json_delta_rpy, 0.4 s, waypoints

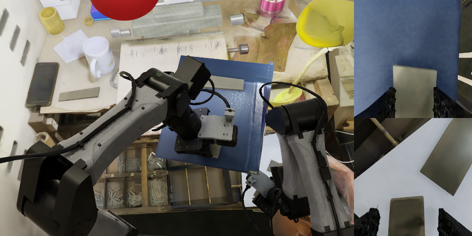R 224 -137 -219, 36 30 -88, 79 -60 12, 53. L 214 31 133, -6 -41 -91, -99 11 1, 33. Camera -111 24 816, 51 11 -86, 7 -99 -8

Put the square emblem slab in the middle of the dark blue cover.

{"right": {"position": {"x": -1.4, "y": -0.2, "z": -5.0}, "rotation": {"roll": 0.3, "pitch": 0.4, "yaw": 0.2}}, "left": {"grip": 0.00}}
